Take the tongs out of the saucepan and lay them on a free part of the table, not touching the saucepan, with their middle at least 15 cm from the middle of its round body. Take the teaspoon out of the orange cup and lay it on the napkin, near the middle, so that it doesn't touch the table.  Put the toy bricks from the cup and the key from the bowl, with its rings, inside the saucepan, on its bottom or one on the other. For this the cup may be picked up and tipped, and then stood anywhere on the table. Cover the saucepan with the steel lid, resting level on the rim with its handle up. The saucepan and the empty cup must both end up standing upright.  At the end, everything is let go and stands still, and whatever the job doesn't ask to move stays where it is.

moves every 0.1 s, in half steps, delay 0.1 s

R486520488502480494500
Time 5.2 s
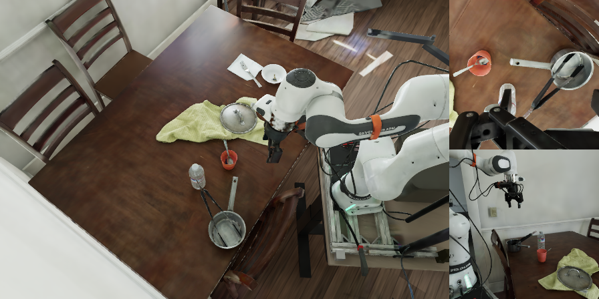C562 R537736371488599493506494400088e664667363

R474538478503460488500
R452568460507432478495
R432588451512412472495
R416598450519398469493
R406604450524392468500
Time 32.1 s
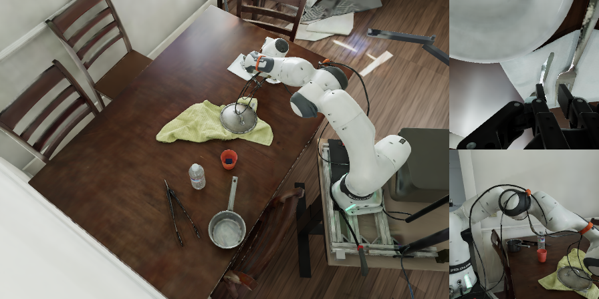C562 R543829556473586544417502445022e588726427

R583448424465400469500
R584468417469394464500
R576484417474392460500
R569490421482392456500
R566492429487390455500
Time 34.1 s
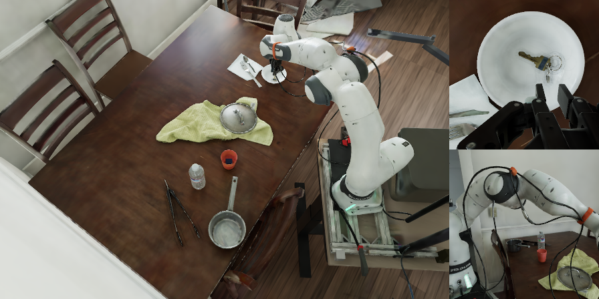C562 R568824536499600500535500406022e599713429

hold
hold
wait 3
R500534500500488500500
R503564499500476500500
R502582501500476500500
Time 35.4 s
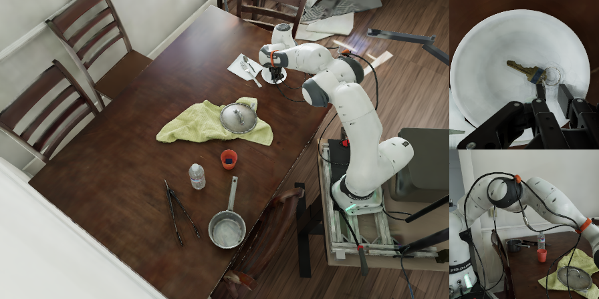C562 R570836532503600498541497409021e597717431

R491504520505494506494
R491506520504494505500
R493506517504496505500
R495506514
R498506511502498501484
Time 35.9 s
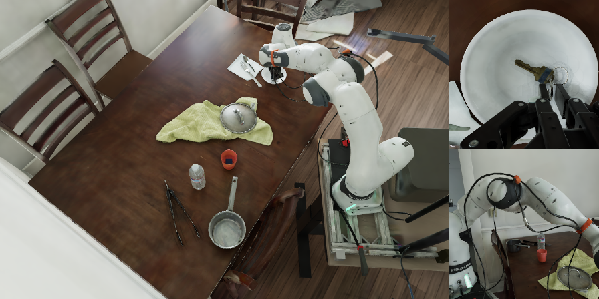C562 R569836535500600500543500410015e598718431

R498506503500500500484
R497504501500500500487
hold
R499480497
R499456497
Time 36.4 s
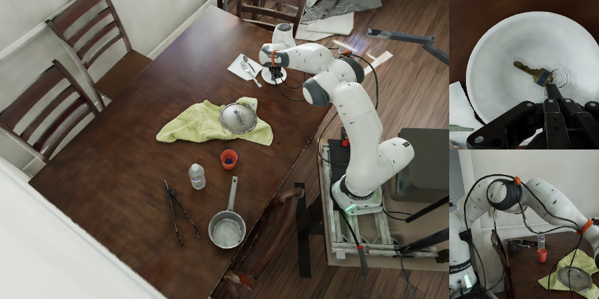C562 R569836536500600501544501410001e599718431

R499432497
R503410492
R507410486
R511420481494502498498
R513446477494502498498
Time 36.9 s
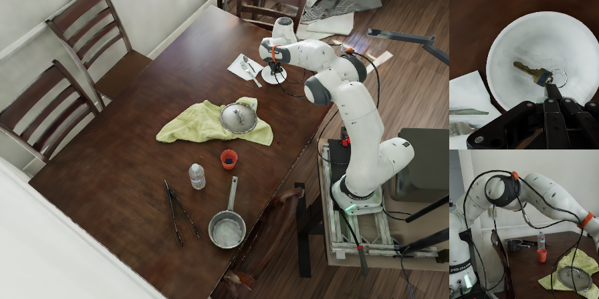C562 R567827538499600503544503410001e599715431

R514468476493502495498
R515484474493502495498
R515488474493502495498
R514488476495504497498
R514488476495504497498
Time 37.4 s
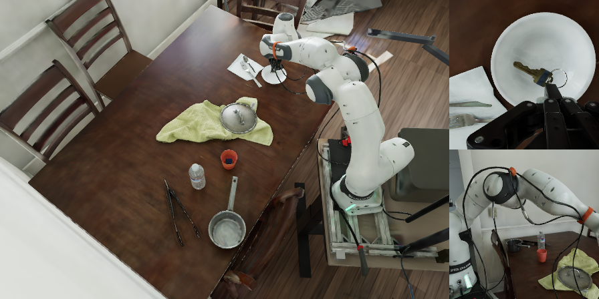C562 R567823538499600502545503411001e600713430

R512488479495504497498
R508488481
R503490488
R500494493
R498498496
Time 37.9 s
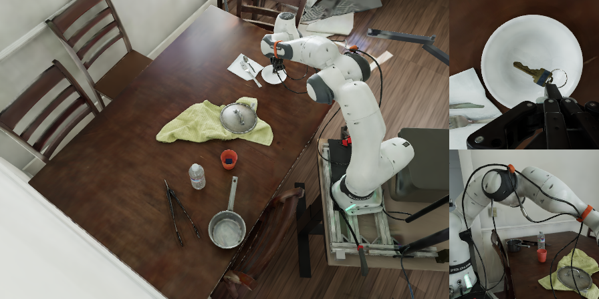C562 R569821535500600500543500410001e600711429

hold
R501504503
R501504506
R501502506
R498502506
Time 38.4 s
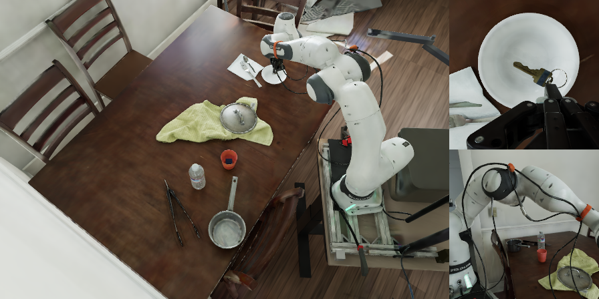C562 R569821534500600500543499410001e599710428

R498502506
R498502506
R498502506
R498502506
R498502506
R498502506
R498502506
R498502506
R498502506
R499504504
R499504504
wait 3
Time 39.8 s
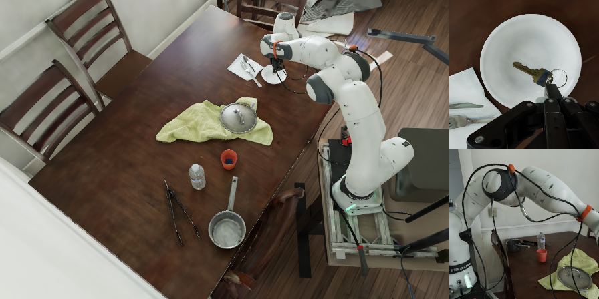C562 R569821535501600500543500410001e599710429

hold
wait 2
R499466497
R499434497
R499380494
R502336489
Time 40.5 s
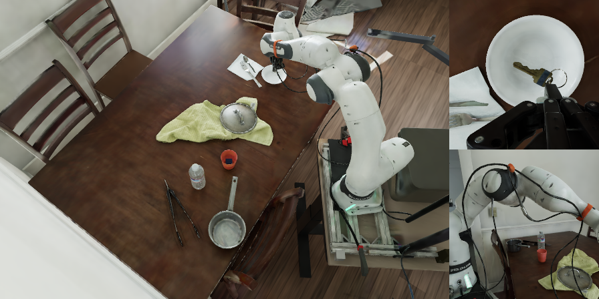C562 R568817537500600501544501410001e600708428

R502310475
R502300462
R489326420
R478352386
R465406343
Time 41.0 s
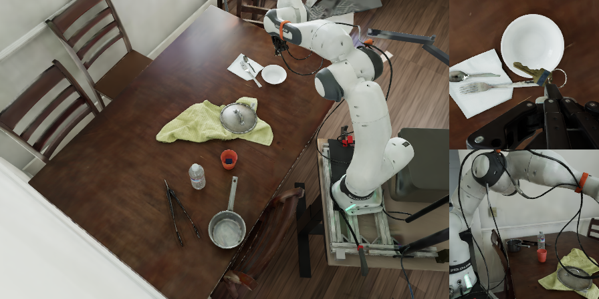C562 R566783534499600502544503410001e603695419

R459448308
R460480286
R462498283
R467504282
R471504284
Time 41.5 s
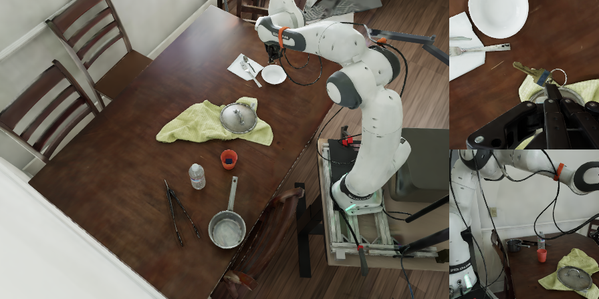C562 R554776504502600500544499410001e606678401

R471502284
R470500286
R470500288
R471500291
R472500297
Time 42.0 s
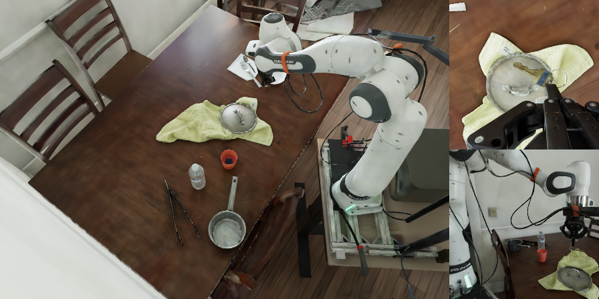C562 R544776470502600499544499410001e614668384

R472502299
R473502302
R472504304
R472504307
R473504309
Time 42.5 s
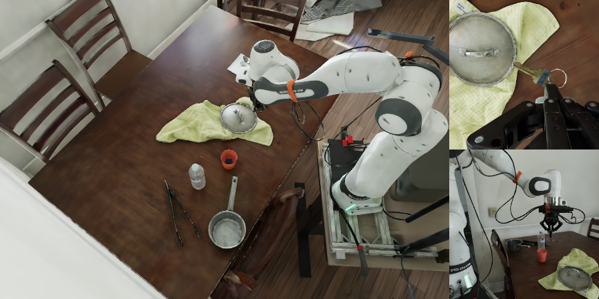C562 R534775438501600499544499410001e622664372

R472504314
R473506317
R471506318
R470506320
R470506320
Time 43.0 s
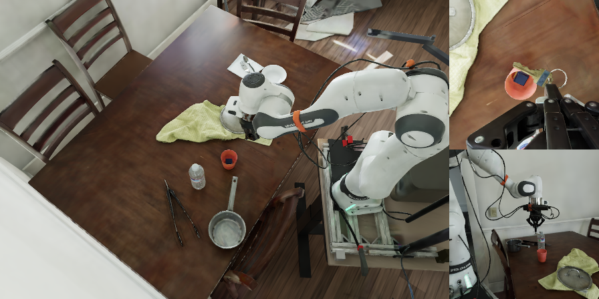C562 R523775401502600501545500411001e626662364

R468508320
R466508319497504505498
R465508321495504504498
R462508322496504502498
R456508323494504501498
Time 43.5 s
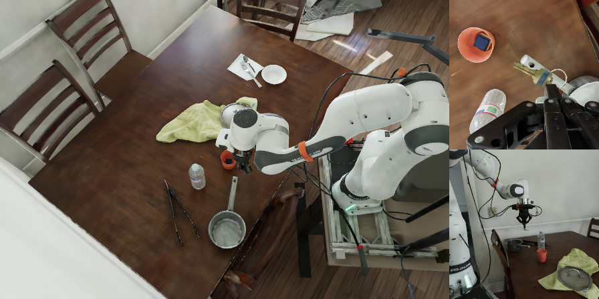C562 R515774368500600503545502411001e625663360

R450524325494504501498
R447540329494504498498
R451578345495504497498
R454610362497504498498
R461646394
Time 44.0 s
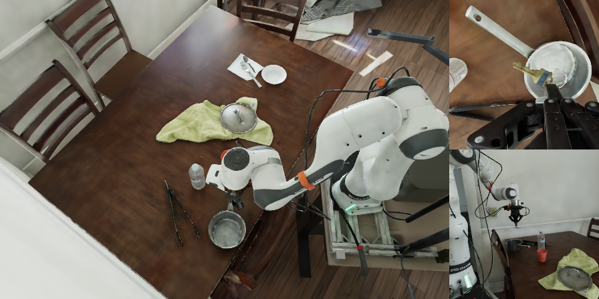C562 R506780337498600501545501411001e614665358

R470670416
R478682437
R482684449
R488672465
R491658477
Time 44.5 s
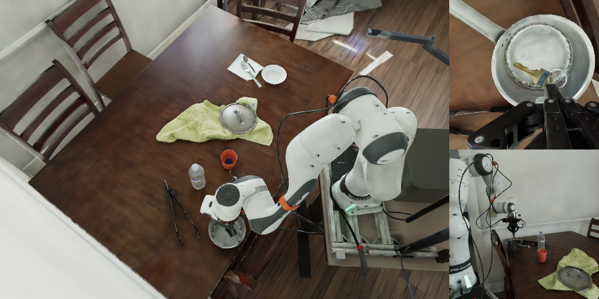C562 R502808324499600500544500410001e594673358

R495636489
R498620496
R500590500
R503568499
R503540499
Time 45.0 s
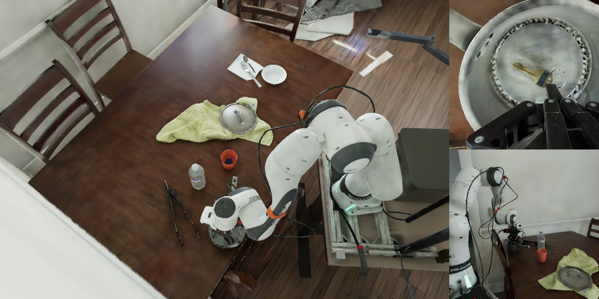C562 R501832322500600499544499410001e579685357

R504520501
R506508502
R508504503
R509504504
R509506504
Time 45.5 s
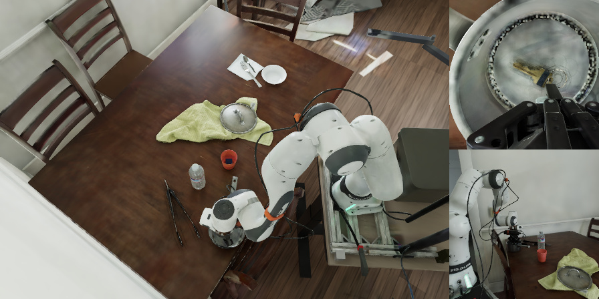C562 R500834322500600499544499410001e577687357

R511506502
R511504502
R508502503
R507500505
R505500503
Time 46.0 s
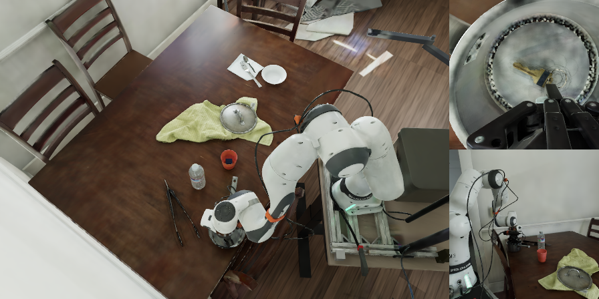C562 R501835322500600500543501410001e577687355

R503498502
R502496501
R502496501
R502496501
R502496501
R502496501
R502496501
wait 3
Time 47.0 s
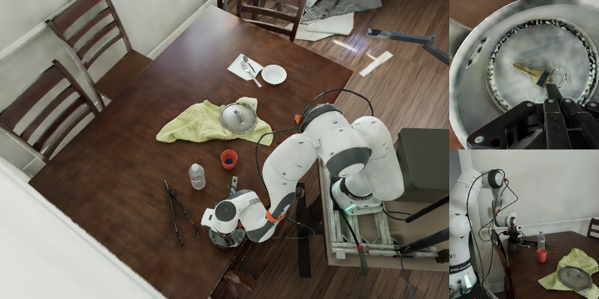C562 R501835322499600500543501410001e577687355

hold
R500500500498500499518
R500500500498500499518
R500500500498500499516
R501500498498500499506
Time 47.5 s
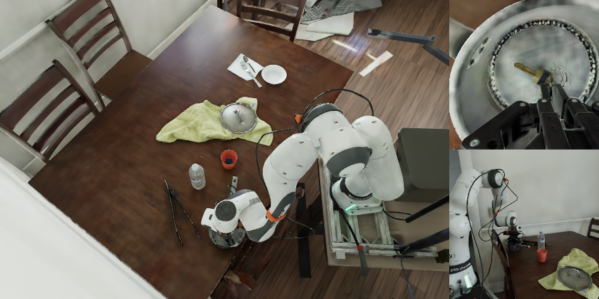C562 R501834323499600500543501410016e577686356

hold
hold
hold
hold
hold
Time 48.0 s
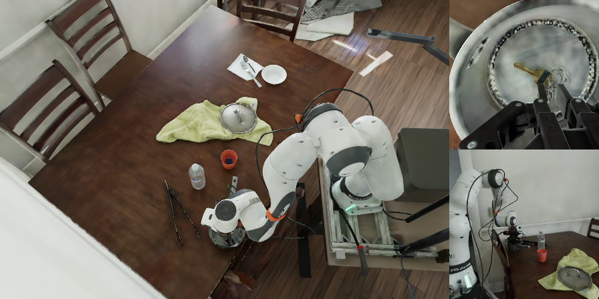C562 R501834322499600500543500410019e578685356

hold
R500466500
R500432500
R502384518503510495507
R507346539505518489507
R514362589510546475524
R516392632510570463518
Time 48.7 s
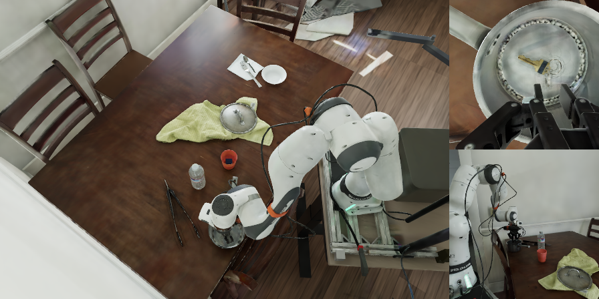C562 R501821325502600500538500407027e583681358

R513430662508588452535
R506460671505598450525
R500480670497602447531
R493488662492604448521
R488500659484604448520
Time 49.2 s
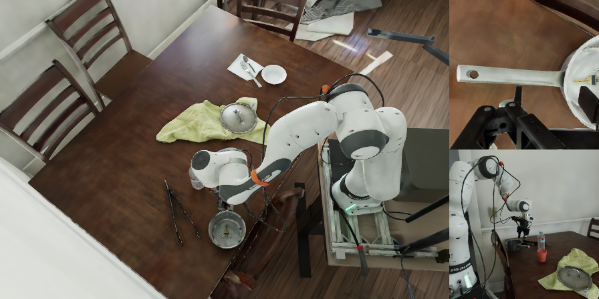C562 R506806356530595494484499401070e588677366

R484506658479604449510
R481516659472604452510
R480522661468602454500
R479528662462602460500
R478532664458600462500
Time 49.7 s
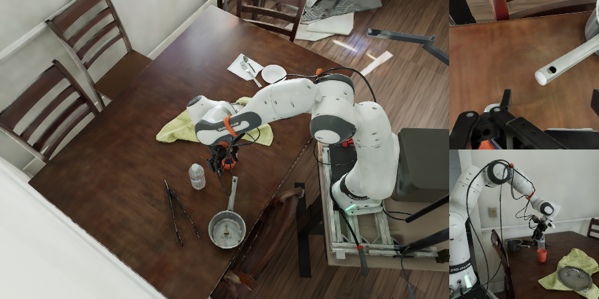C562 R508805388538580454426496433087e580688384

R477536651458594469500
R477540640459586475500
R480546590469562481500
R481550545477540484500
R479538510487520487500
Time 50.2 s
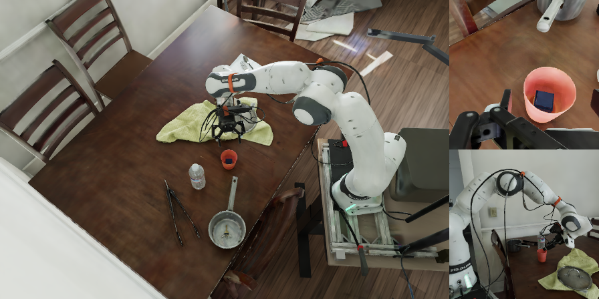C562 R508811416509558419401495486087e578703406

R477524491496508488500
R481510489501502488500
R485504494502502489500
R488504499501502491500
R492506502501502491500
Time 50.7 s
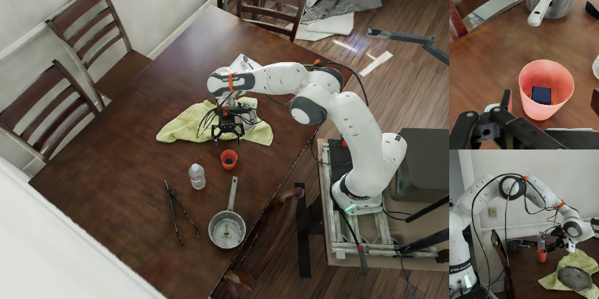C562 R506813415507556418401497489087e578707408

R496508502500502493500
R499508502499500494500
R501508503
R501506503
hold
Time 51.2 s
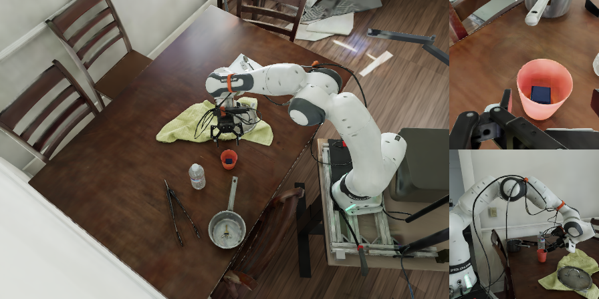C562 R506814415509556418401500490087e577709408

hold
hold
R500496500
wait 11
R502520482
R505542467
R507566451
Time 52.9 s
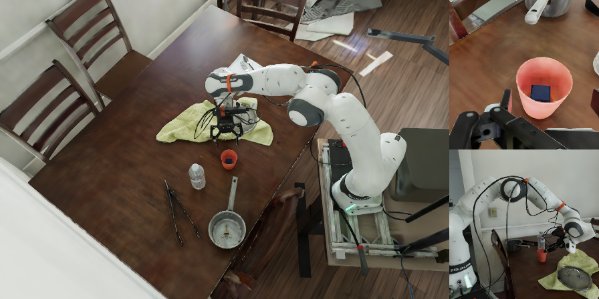C562 R506815414509555417401501489087e576710408

R506584446
R502582451
R501570460
R499548477
R497528491
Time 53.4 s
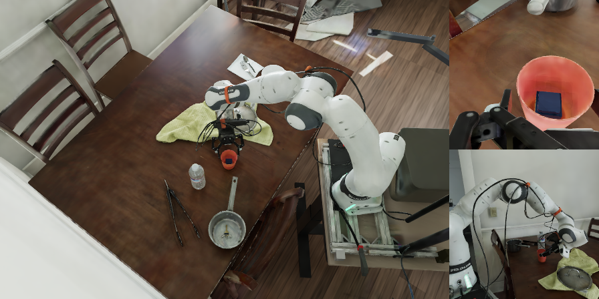C562 R507825406511555417401503489087e574711406

R496516499504502505500
R494512501504502505500
R494512501504500505500
R497510501
R498508499
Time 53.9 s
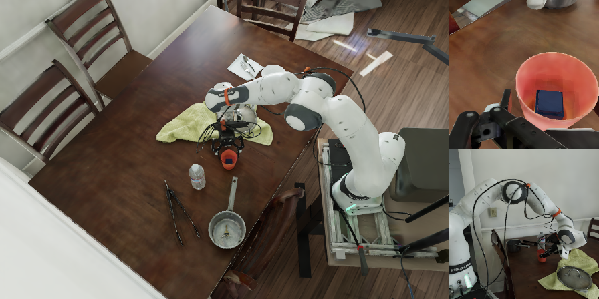C562 R507827405510555417401502489087e573712406

R499506497
R501502498501500503460
R502498501499500502460
R502496501500500500460
R501496503500500500460
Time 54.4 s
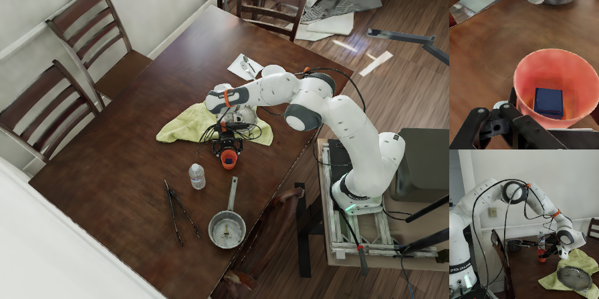C562 R507829405509556418401500489072e573711406

R502464501500500500460
R502434501500500500460
R503418499498500499460
R504412498
R508434496
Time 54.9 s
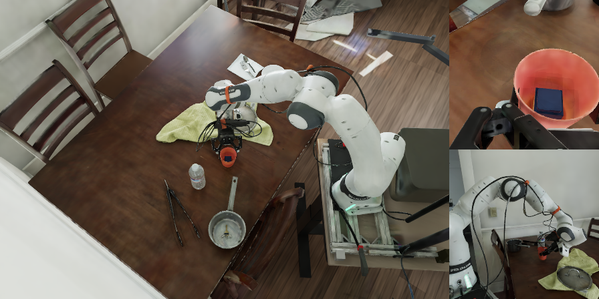C562 R505820406508557418401498489071e575708405

R511462495497500493490
R512484493497500493490
R514494493497500493490
R512496493497500493490
R509494497497500493490
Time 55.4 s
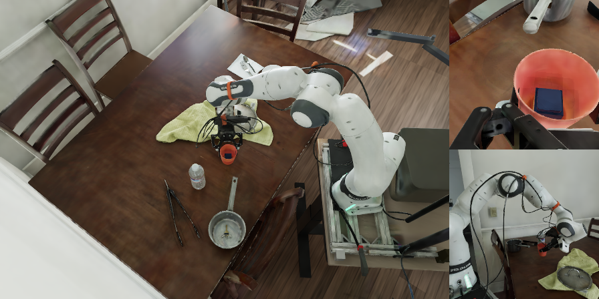C562 R506816405507557418401498489071e577704404

R506492499499500494490
R504494501
R503496502
R502498504
hold
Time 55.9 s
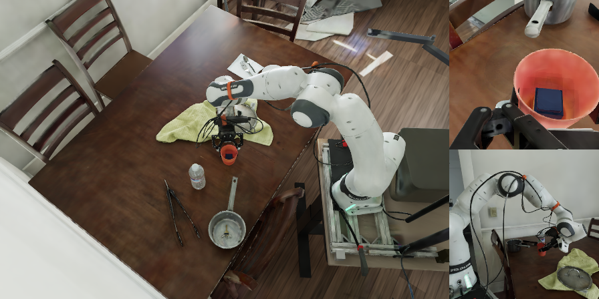C562 R506816405508556417400500490071e577703404

hold
hold
hold
hold
hold
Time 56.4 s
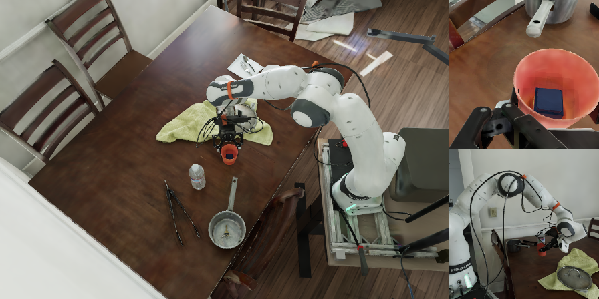C562 R507815405509556418401500490071e577702403

hold
R486476485504502501490
R473450472512506501490
R455416438525512502490
R445392407537518503490
R446394369551526503490
R457402343558530503490
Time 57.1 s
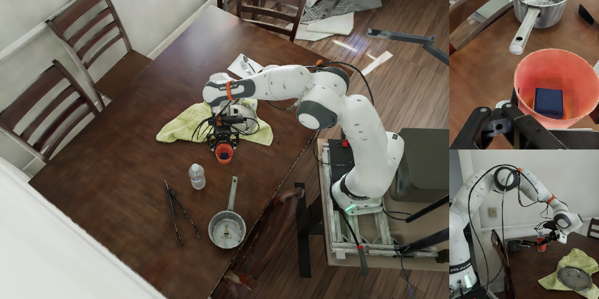C562 R498803397505568427400502495071e581692393

R482432323565536501490
R505460319569538499490
R526490324572538494490
R533504334572536494490
R532510386551528496490
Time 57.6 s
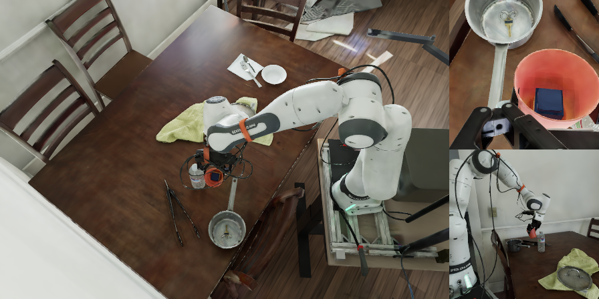C562 R492793363498593463401504516071e594673369

R528516398547526496490
R521516444533522498490
R517522432539524495490
R512520440530518499490
R529542415535518495490
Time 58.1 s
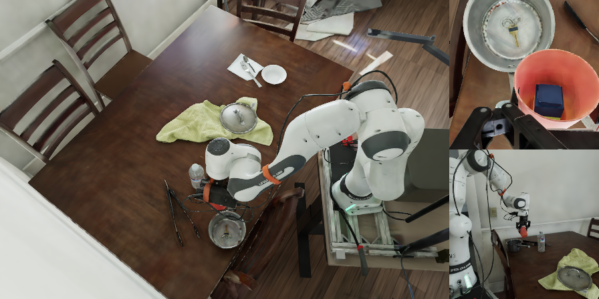C562 R496795346500599489405503530071e599671359

R545566398540520491490
R550584406556518482490
R546594415567514476490
R518580445575508471490
R491566467577504468490
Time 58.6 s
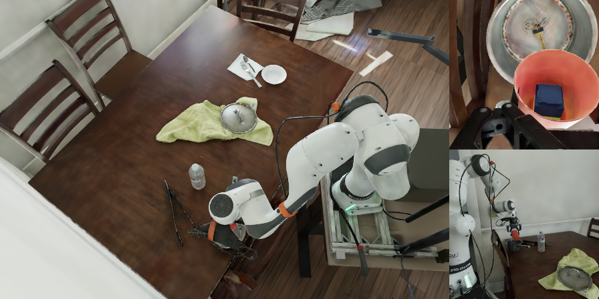C562 R508806331512596525408501540071e593676348

R472556484575502469490
R466554489573502468490
R468554490569500470490
R473556489564500471490
R476550486550498476490
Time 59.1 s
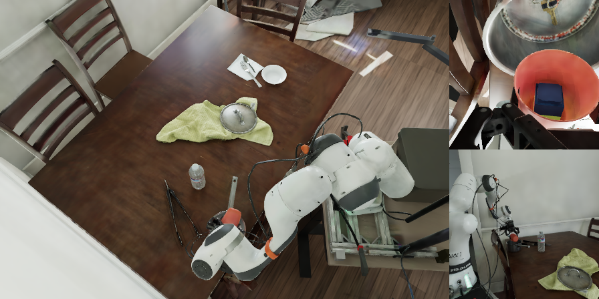C562 R507811331528573562409499542071e579694333

R480544484538498480490e461644418
R482532483521498487490e479602442
R485522483510496492490
R495516479498498492490
R499512480494498491490
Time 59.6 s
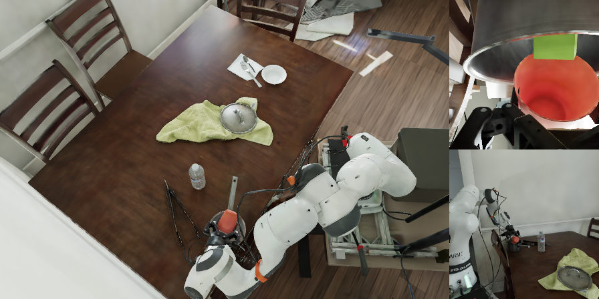C562 R504815331532555577409495541071e572713321

R502512482492498490490
R506516485492498490490
R507518486494498491490
R507514490497498493490
R503510495
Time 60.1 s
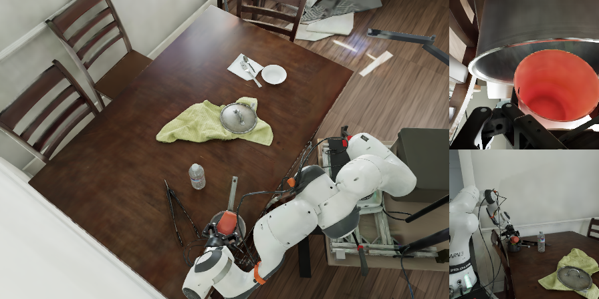C562 R504816330533556576409499541071e572714321

hold
hold
R499496502
R499496502
hold
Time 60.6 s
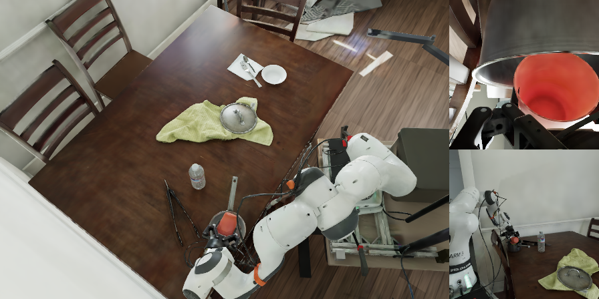C562 R504817329534555576409500540071e572715320

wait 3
R501492498484502506490
R501486498469500513490
R499474497444500525490
R506460502427500532490
R520448509415500536490
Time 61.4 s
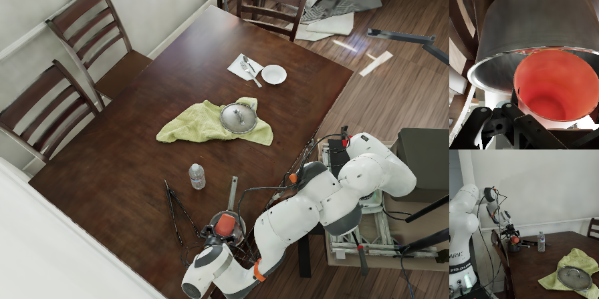C562 R501817328529568567409499540071e574708324

R536442515409500537490
R547442530409500537490e632318636
R552444541411500538490e638346631
R542440580418498539490
R529436614422498539490
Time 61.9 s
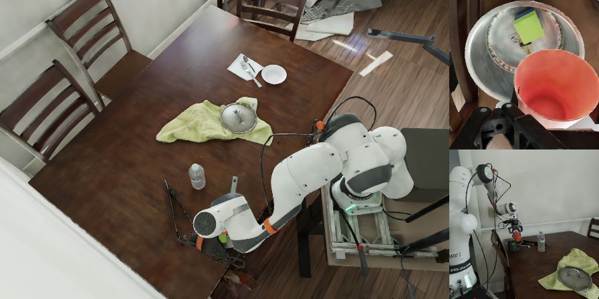C562 R498807332509599514409503541071e589679346

R516434644431500538490
R504432658436500536490
R497434660442500535490
R491436656444500532490
R498456656444500532490
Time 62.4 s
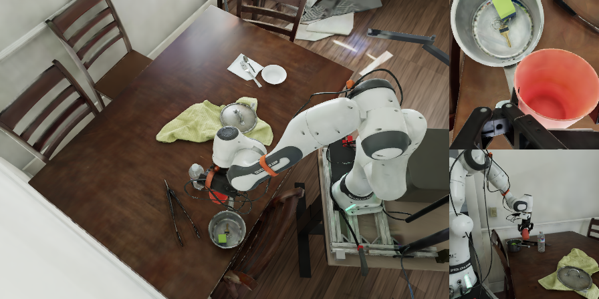C562 R496795362488594469409502541071e601670364

R505474656441498530490
R522516648442498528490
R534556642446500526490
R550604621455500520490
R564634602460500516490
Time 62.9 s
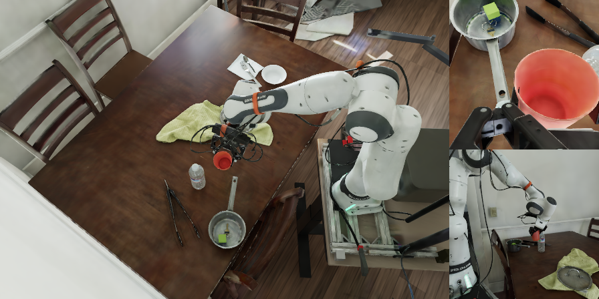C562 R500793389472575440409499541071e599672376

R566648581465498512490
R565650571467498509490
R544636552477498506490
R525620534484500501490
R508592513491500499490
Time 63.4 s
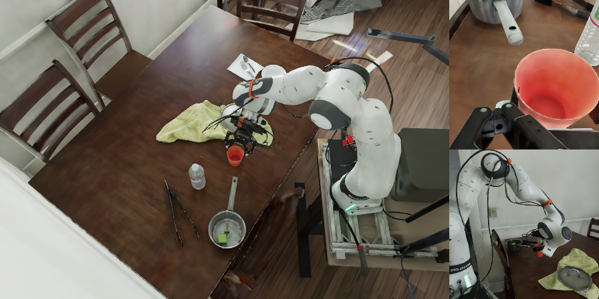C562 R513817404466558426409498541071e585686391

R498568499495500497490
R497540493
R499520497
R504510501
R507508500
